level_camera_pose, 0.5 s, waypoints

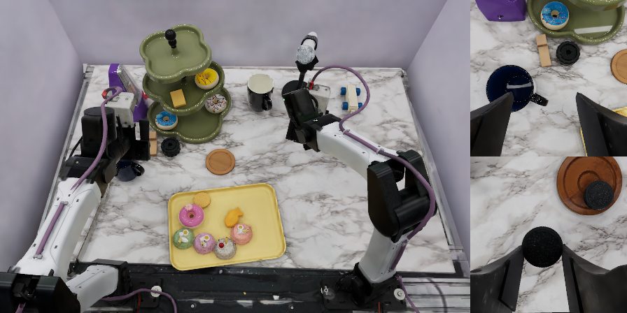R 203 859 587, 23 70 67, 96 -3 -29, 44. L -258 764 497, 7 57 82, 100 0 -9, 74. Camera 955, 0 86 51, 100 0 0
R551715397523570567596497471044 L435691374507557582600500491074

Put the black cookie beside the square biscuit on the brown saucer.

R565720412502570572600500497000 L435691374507557581600500491075
